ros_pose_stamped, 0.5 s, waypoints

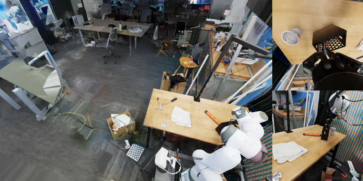R 538 -301 149, 33 10 -94, -11 99 7, 18. Camera -365 410 1286, 66 22 -72, 32 -95 0
pose: {position: {x: 0.5380, y: -0.3011, z: 0.1491}, orientation: {x: -0.046, y: 0.983, z: 0.045, w: 0.169}}
gripper: {position: 0.0179}

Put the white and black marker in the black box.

pose: {position: {x: 0.5392, y: -0.3017, z: 0.1308}, orientation: {x: -0.046, y: 0.983, z: 0.045, w: 0.173}}
gripper: {position: 0.0000}
